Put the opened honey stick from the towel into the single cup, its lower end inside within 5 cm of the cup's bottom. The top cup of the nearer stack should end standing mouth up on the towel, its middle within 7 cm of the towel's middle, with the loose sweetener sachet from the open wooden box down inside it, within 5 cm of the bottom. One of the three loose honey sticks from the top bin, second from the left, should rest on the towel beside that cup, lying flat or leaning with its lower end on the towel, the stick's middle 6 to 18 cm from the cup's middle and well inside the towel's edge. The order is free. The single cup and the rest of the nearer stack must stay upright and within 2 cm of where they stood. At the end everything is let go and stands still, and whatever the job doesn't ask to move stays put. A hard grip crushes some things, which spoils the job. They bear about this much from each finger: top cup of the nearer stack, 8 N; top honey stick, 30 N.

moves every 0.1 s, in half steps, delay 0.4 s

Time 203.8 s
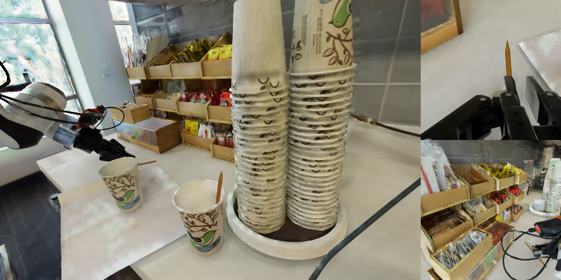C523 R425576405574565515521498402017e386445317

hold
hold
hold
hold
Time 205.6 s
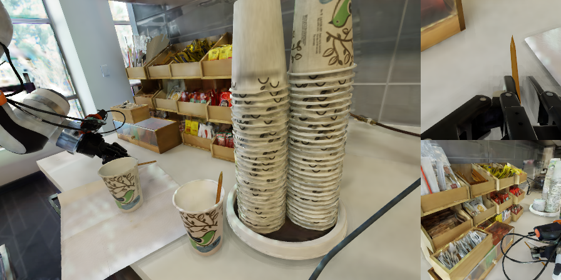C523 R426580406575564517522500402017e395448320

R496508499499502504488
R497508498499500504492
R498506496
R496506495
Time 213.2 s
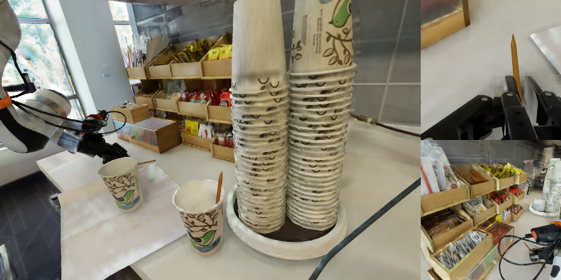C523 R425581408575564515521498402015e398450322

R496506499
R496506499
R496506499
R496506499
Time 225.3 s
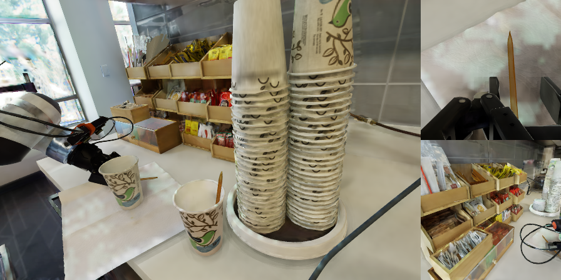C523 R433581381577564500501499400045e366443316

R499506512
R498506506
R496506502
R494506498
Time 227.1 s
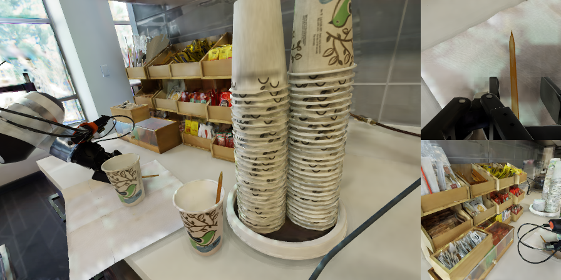C523 R433581384577563502502500400045e373443316

R459506524499504504500
R459506524498504503500
R459506521
R462506521498504503500
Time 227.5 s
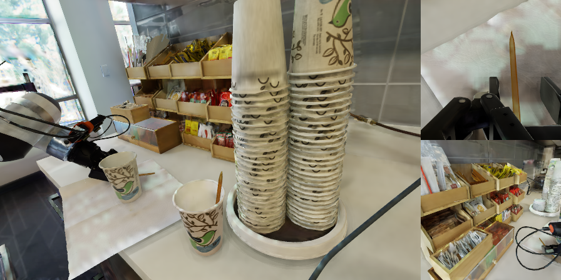C523 R428581388577563503503501400045e378443317

R466506519498506503500
R470506517496506502500
R472506514496506502500
R476506512496506502500
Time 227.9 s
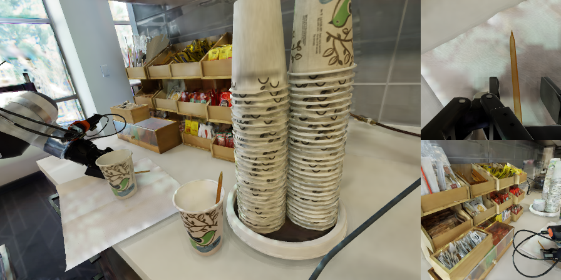C523 R423581392577564504504501400045e385445318

R484506505497506500500
R486506502497506500500
R486506502
R484506505
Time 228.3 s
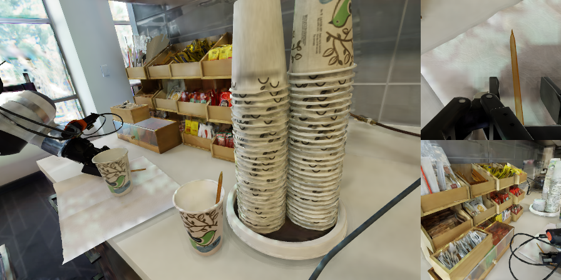C523 R419581396577564504503502400045e390447320

R481506506
R486506502e502506517
R491506498
R495506494
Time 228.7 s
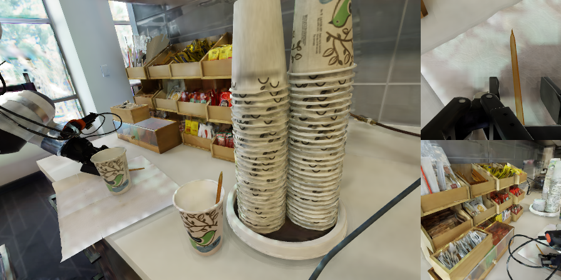C523 R417581398577564503503502400045e393448322

R495506494
R496504492
R496504492
R496504492
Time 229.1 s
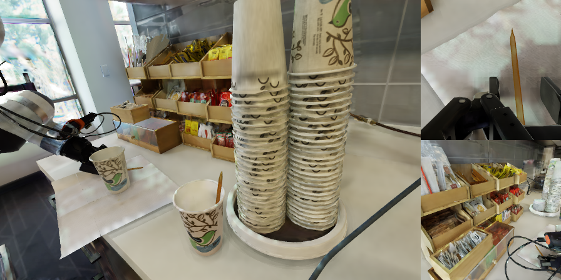C523 R415581399577564503503502400045e393448323

R496504492
R498504493
R498504493
R499504494
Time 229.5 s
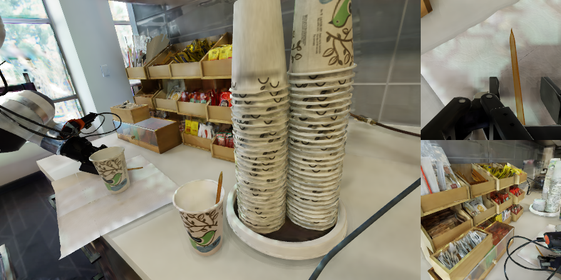C523 R415581399577564502502502400045e393449324

R499504494
R499504494
R492484494
R484464495
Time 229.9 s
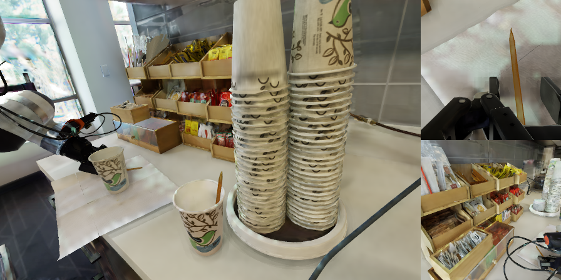C523 R415581399577564501501501400045e393448324

R470444487497504500500
R469428482498506496500e265454436
R491428486498502489500e262462440
R499430472498510479485e274474447
R497434455499518474485
R483444442498526476478
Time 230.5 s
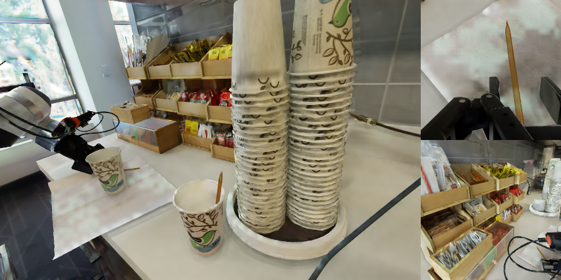C523 R408580398572570498496500400045e388447322

R476452439497530480488e404502471
R481458433496534482481e432502477
R483462430496538485490
R488466426497540488481
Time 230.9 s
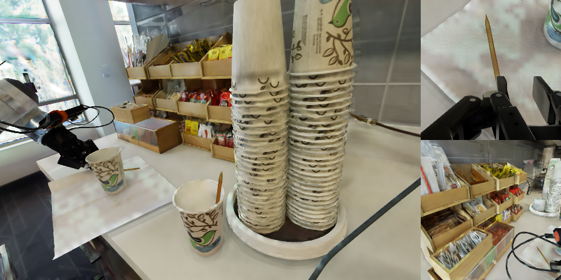C523 R401574394570571490486500401030e368443317

R493468422497542488490
R504470415498542486491
R511474408498540486500
R520476430498528483500
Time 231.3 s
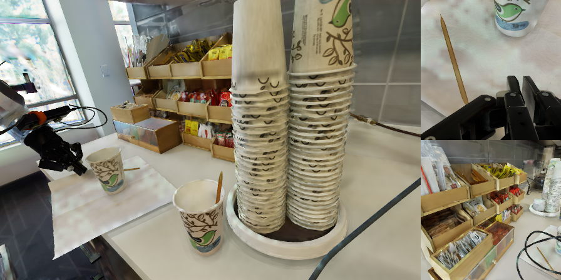C523 R393572383568569476468499405010e359443313

R531480423498524483500
R536484412498526483500
R539484415496524485500
R541484409496526485500
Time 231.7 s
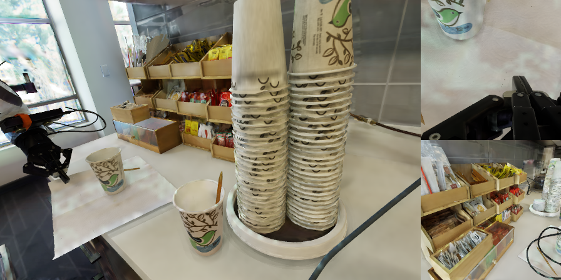C523 R389572372561569461449497414000e355443311

R542486404498526486500
R541486413498524486500
R543486407498524486500
R540488410498524486500
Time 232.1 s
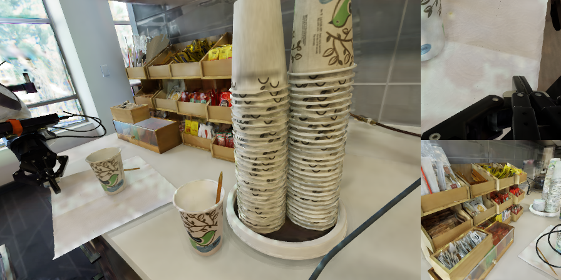C523 R390573361555568452437496422000e352443307

R541488413498522486500
R537486435498514486500
R535486444500512487500
R532486451500512487500
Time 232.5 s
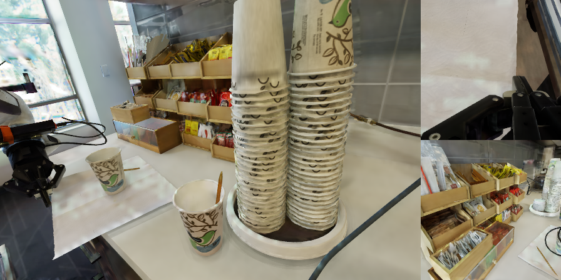C523 R391574349548568444427496432000e348443303

R533486452501512488500
R533486457500510490500
R532486461500508490500e470510473
R529486464498506489500
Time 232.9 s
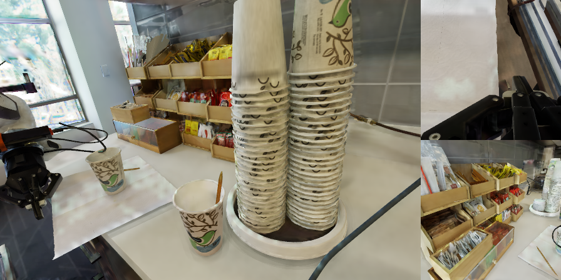C523 R393575340543567439421496439000e345444300

R528488466498504489500
R527488468499504492500
R527488468499506492500
R528486473500504490500
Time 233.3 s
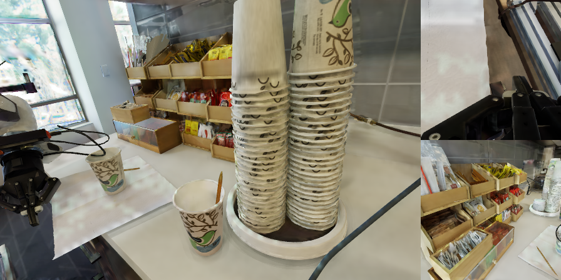C523 R394576336540567437417497444000e343444298

R528486479500502490500
R526484485500500490500
R525484486500498490500
R525484486499498492500
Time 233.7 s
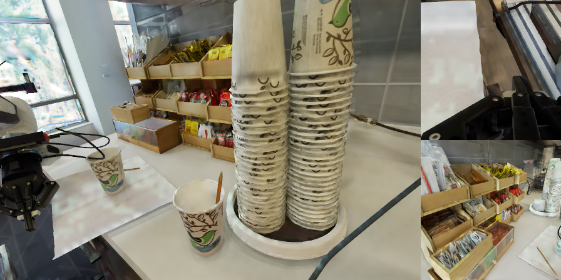C523 R394576333538566435415497447000e343444297

R525484486499498492500
R524486488499498492500
R519488492498498493500
R514490495
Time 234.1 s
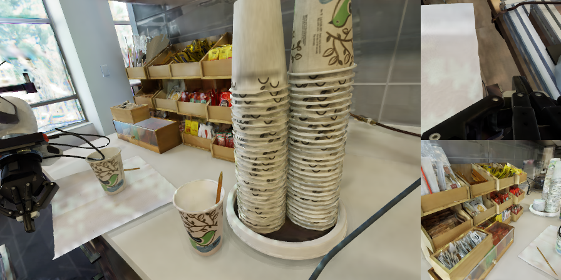C523 R394576332538566435415497447000e343445296

R508494499
R504496501
hold
hold
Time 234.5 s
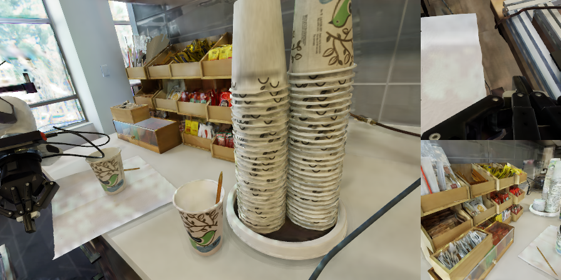C523 R396575331540565436415501448000e340446295

hold
hold
R496500502
R495500504
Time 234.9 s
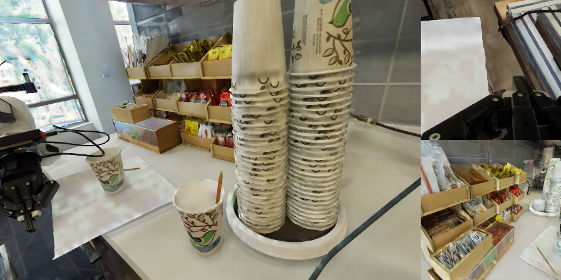C523 R397574330541565436416501446001e339446294

R495500504
R495502504
R495502504
R496502502
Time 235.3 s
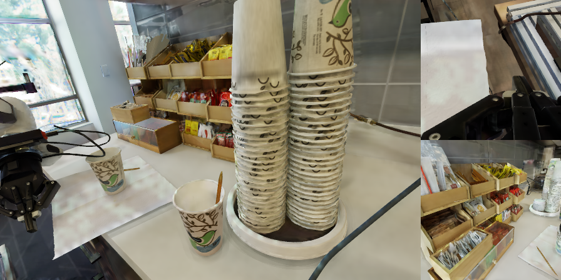C523 R398574330541564435415501447000e339446294

hold
hold
hold
hold
hold
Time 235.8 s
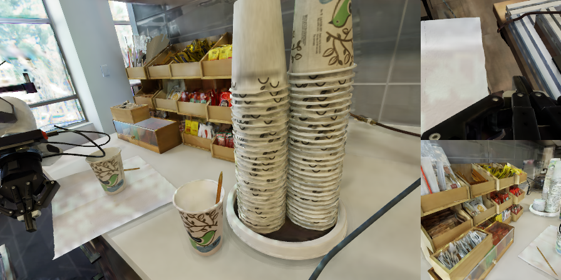C523 R397574331541564435416500446001e340446295

R505516496
R509530492
R511546488
R512560487
R516558489
R519550492
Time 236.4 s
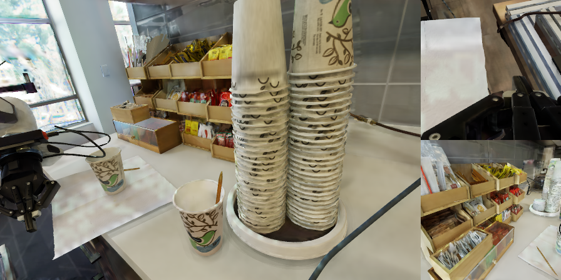C523 R397574330541564435415500447000e341445296

R521536498
R522526504
R522518507
R523512512
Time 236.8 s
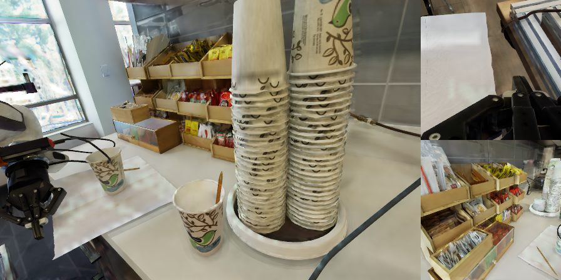C523 R401579329542563434416500447001e345444303

R524512515
R524510515
R522512514
R518512513e534496511
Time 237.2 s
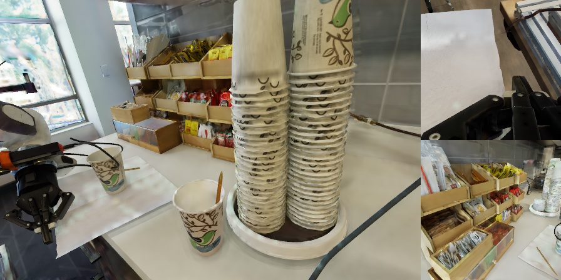C523 R405582329541563434415499447000e351443308

R514514511
R512514511505500504500
R513514510505502504500
R514512508505502504500
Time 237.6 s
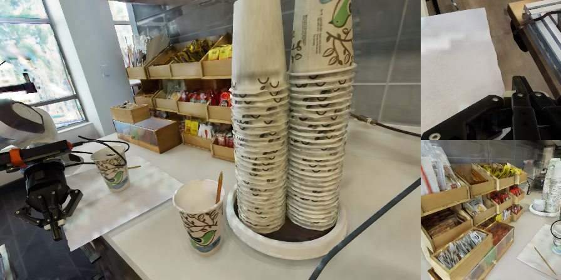C523 R409582330541562434415500447000e354443310

R510512507
R504512505
R498512503
R496510502
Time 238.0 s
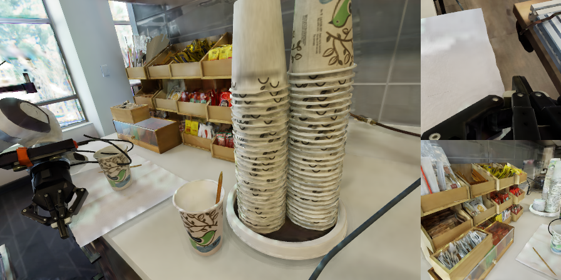C523 R412582332542563434415500447000e357442311

R496510502
R496510502
R497508500
R498506499
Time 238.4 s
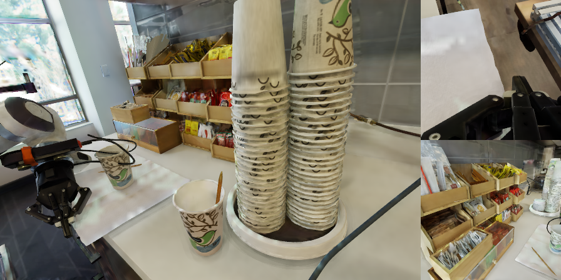C523 R413582332541563434415500447001e359442312

R497502498
R498502496
hold
hold
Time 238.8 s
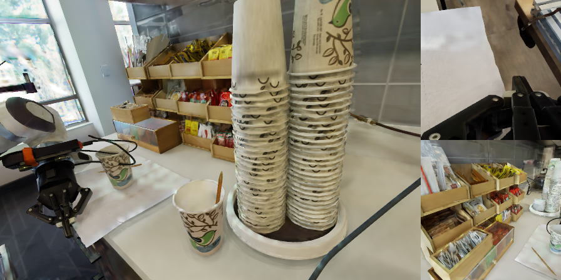C523 R413583333540564435415500448001e360442312

hold
hold
hold
R503496500
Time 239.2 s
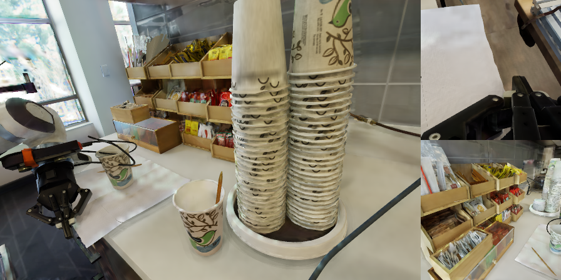C523 R412584333540565435415500447001e360442312

R502496501
R502496501
hold
R503496500
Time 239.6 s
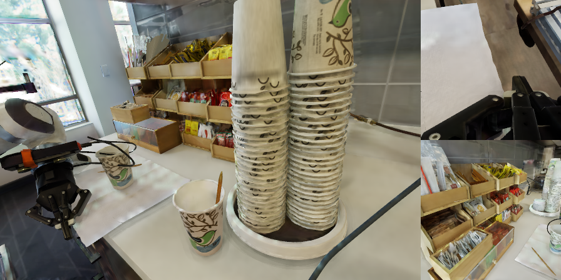C523 R412584332540565435415500447001e360442312

hold
hold
hold
hold
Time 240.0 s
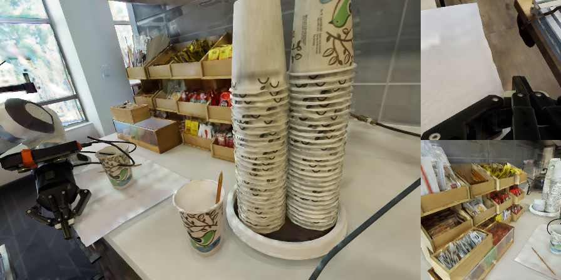C523 R412584332540565435415500447001e360442312

hold
hold
hold
hold
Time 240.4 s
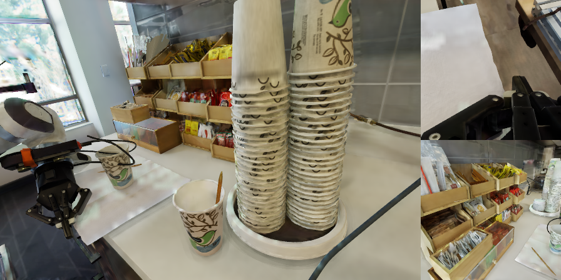C523 R413583333541564435415501447001e359442312

hold
hold
hold
hold
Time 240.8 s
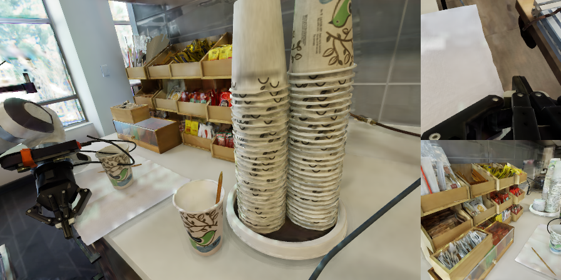C523 R413583332541564435415501447001e359442312

hold
hold
hold
hold
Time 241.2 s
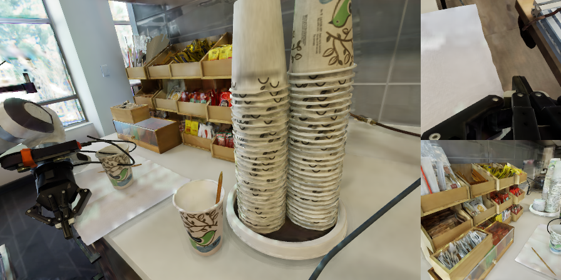C523 R413583332541564435415500447001e359442312

hold
hold
hold
hold
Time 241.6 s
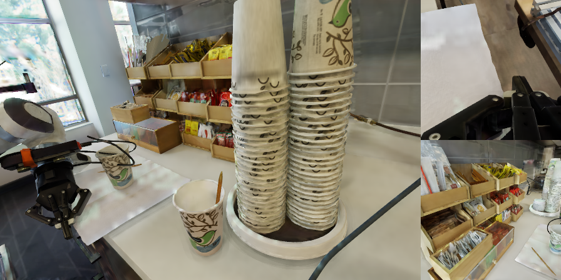C523 R413583332540564435415500447001e359442312

hold
hold
hold
hold
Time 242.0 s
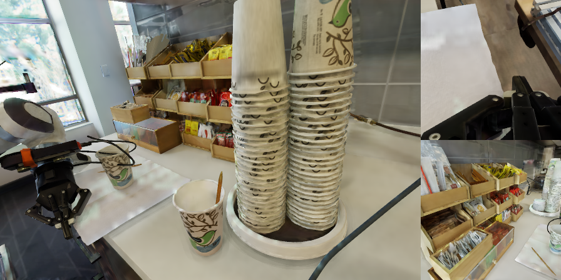C523 R413583332540564435415500447001e359442312

R508500503
R516500505
R522500507
R531500508
R534500511
R535502514
R516494512
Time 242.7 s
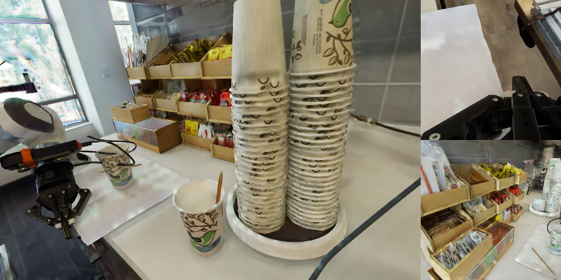C523 R413583332540564435415500447001e359442312

R497486510
R482466517
R475444524
R465440543500494497500
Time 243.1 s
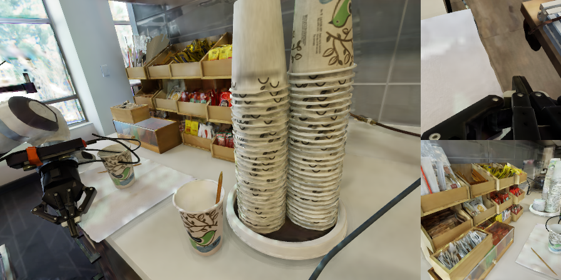C523 R417582332541564435415501447001e360442312

R457444560499492494500
R462460554498492496500
R455474559497494498500
R449484561496494499500
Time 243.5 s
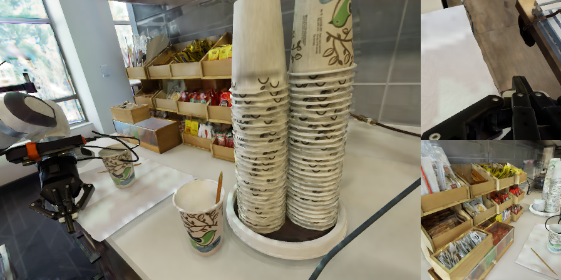C523 R414580335538566435415499448001e356442310

R449488557494496501500
R442494567496498502500e583492543
R440498573496498502500e607492554
R448500566
